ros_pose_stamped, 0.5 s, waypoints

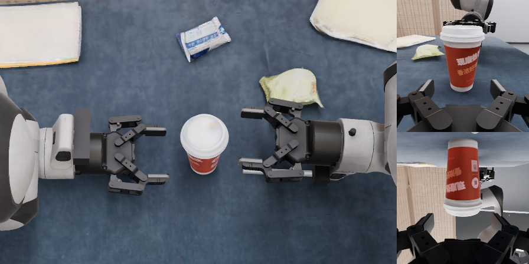R 478 -77 118, 10 99 1, -99 10 0, 85. L 480 62 49, 6 -98 -20, -100 -6 1, 85. Camera 121 7 842, 45 -1 -89, -2 -100 0
right_pose: {position: {x: 0.4778, y: -0.0770, z: 0.1183}, orientation: {x: -0.472, y: 0.524, z: 0.474, w: 0.527}}
right_gripper: {position: 0.0850}
left_pose: {position: {x: 0.4797, y: 0.0620, z: 0.0492}, orientation: {x: 0.567, y: -0.529, z: 0.458, w: 0.434}}
left_gripper: {position: 0.0849}

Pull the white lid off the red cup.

right_pose: {position: {x: 0.4866, y: 0.0022, z: 0.1150}, orientation: {x: -0.472, y: 0.525, z: 0.474, w: 0.526}}
left_pose: {position: {x: 0.4855, y: -0.0270, z: 0.0302}, orientation: {x: 0.569, y: -0.529, z: 0.458, w: 0.433}}
